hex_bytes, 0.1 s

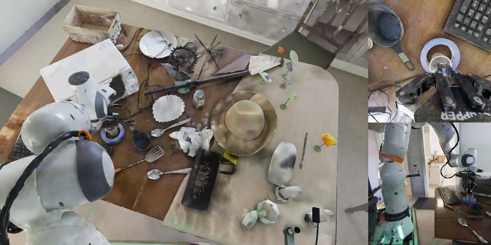R -339 954 476, 0 100 0, -98 0 -18, 16. Camera 1038, 0 89 46, 100 0 0

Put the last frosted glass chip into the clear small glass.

800800800800800800FEA
